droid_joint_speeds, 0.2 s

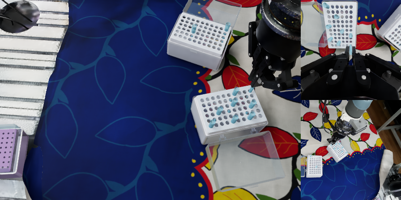R joints -19 -82 97 -104 -90 -34, 538 -71 105, -1 0 -100, 29 -96 0, 9. Camera 706 218 564, 3 -45 -89, -100 -7 0

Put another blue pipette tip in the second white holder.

[0.00, -0.01, -0.07, 0.09, 0.00, 0.00, 1.00]
